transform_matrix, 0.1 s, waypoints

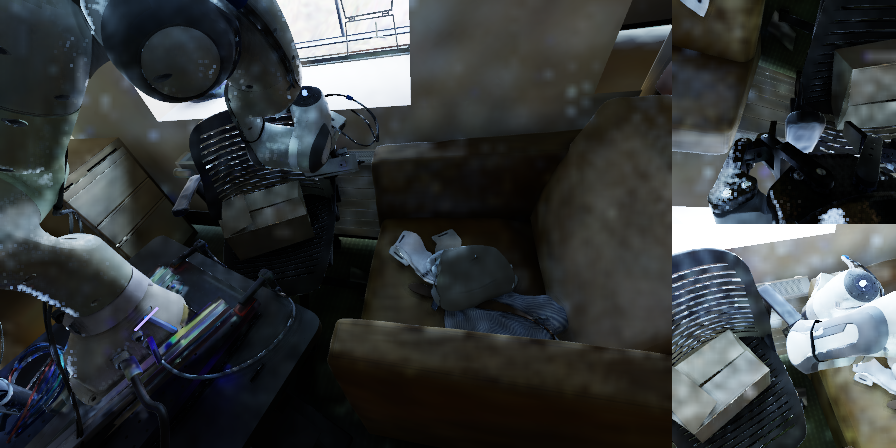R 609 -25 241, 33 27 -90, -60 80 3, 86. Camera 24 -560 797, 51 50 -70, 52 -83 -21
matrix: -0.732 -0.595 0.331 0.609 -0.529 0.803 0.274 -0.025 -0.430 0.026 -0.903 0.241; gripper: 0.086

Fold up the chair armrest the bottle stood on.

matrix: -0.719 -0.604 0.343 0.620 -0.542 0.797 0.267 -0.020 -0.435 0.007 -0.901 0.230
